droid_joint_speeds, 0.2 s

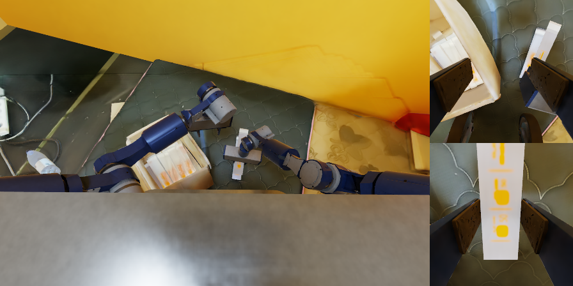R joints -63 110 103 -17 -44 37 39, 481 -120 97, 19 -4 -98, -18 -98 0, 44. L joints -115 -124 132 -50 14 86 -60, 518 24 310, 17 2 -99, 13 -99 1, 69. Torso joints 104. Base. Camera 119 -2 1011, 45 0 -89, 1 -100 0

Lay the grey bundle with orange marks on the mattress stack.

[0.00, 0.00, 0.02, 0.00, -0.01, 0.00, 0.00, 0.55, 0.00, 0.00, 0.01, -0.15, 0.00, 0.16, 0.03, 0.20, -0.062, 0.000, 0.000, 0.00]
